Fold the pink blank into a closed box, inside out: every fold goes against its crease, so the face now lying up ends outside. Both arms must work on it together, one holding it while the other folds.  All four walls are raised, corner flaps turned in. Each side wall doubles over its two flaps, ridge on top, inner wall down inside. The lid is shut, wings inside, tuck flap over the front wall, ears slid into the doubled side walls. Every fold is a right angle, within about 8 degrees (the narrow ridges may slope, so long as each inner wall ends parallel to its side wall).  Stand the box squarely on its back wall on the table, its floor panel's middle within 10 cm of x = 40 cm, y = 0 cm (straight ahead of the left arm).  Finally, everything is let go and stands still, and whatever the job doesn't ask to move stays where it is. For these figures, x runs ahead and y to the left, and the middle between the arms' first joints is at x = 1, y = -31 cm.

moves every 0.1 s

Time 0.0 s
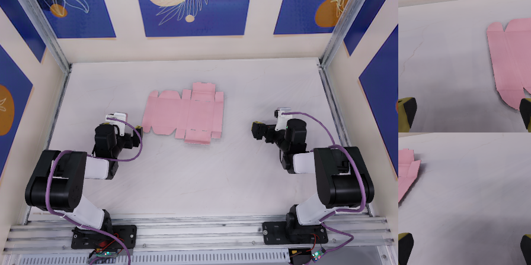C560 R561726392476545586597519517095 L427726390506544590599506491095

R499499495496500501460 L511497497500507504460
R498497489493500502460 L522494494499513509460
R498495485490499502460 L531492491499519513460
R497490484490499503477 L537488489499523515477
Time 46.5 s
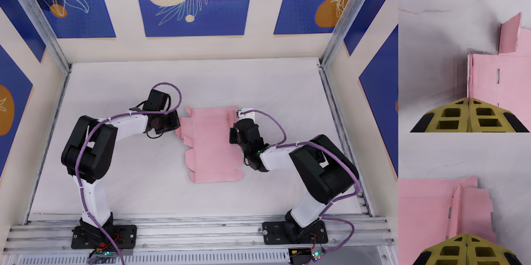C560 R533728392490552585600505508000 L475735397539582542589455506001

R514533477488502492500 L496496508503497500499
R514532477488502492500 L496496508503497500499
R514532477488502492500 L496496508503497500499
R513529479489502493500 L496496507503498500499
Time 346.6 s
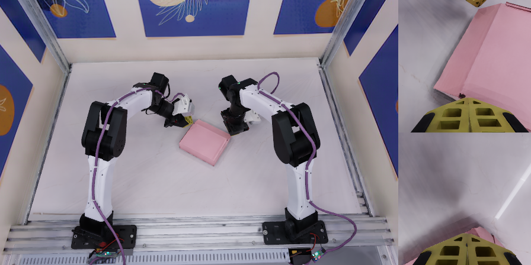C560 R526735386491600499537502407000 L489730396577564492488501401000

R493479515522477509500 L488490519498503497500
R493480515519482508500 L493489510498503496500
R493482515517484507500 L499493506498502496500
R494484514516485507500 L504496503498502496500
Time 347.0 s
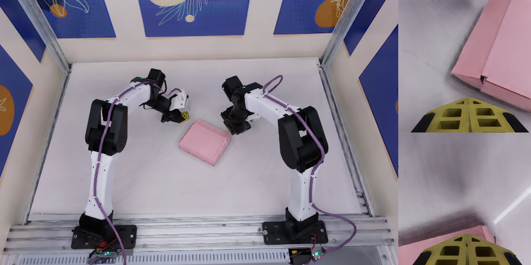C560 R526733387485599508552514416000 L486732401576565490487500401000

R495485512515486506500 L507497506499502495500
R495483511514488506500 L507496506499501495500
R494481513517486507500 L506491503499501495500
R494481513519482508500 L506487502500501495500
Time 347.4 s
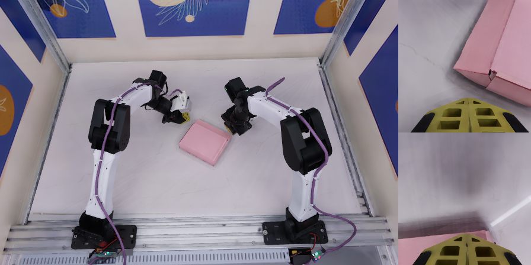C560 R526734388481597512561521424000 L487735402575565489487499401000

R494481513521479509500 L506484502501501495500
R492480515523477510500 L506484502500501495500
R490479516524476510500 L506484502500501495500
R489478517524476510500 L506484502500501495500
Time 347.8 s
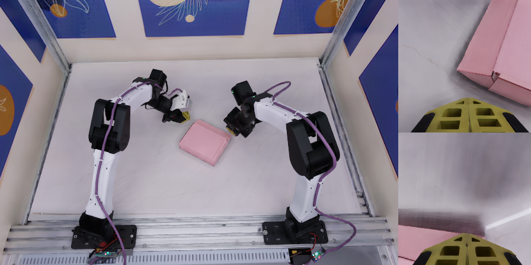C560 R526734388473595517571532437000 L487735402576565490487500401000

R489477518525476510500 L505487499500501495500
R489476518525476511500 L504491497498501495500
R490476517525475511500 L503493496498501496500
R489475517526475511500 L502494497499501497500
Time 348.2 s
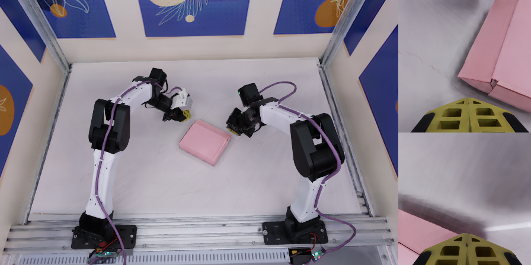C560 R526734389461589522580545460000 L488732402578562489487499401000

R488474517526475511500 L501496499
R488473515526475510500 L501497501
R488473514523481509500 L500498501
R490474512519487507500 L500498501
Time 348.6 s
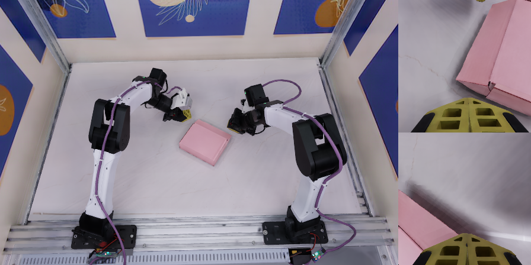C560 R525734391451584524582554481000 L488732402579561488486499401000

R490475510515492506500
R492476510513494505500
R493477510512496504500
R494477510512497504500
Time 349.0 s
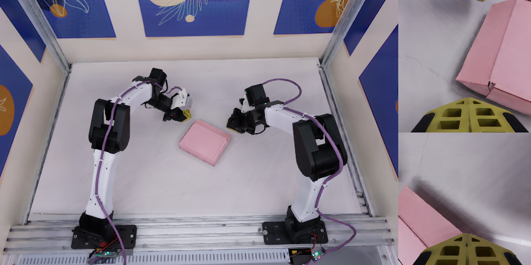C560 R524732391448582526582556487000 L488732402579561488486499401000

R495479509511498504500
R496486507508498503500
R497494505504499502500
R499500503
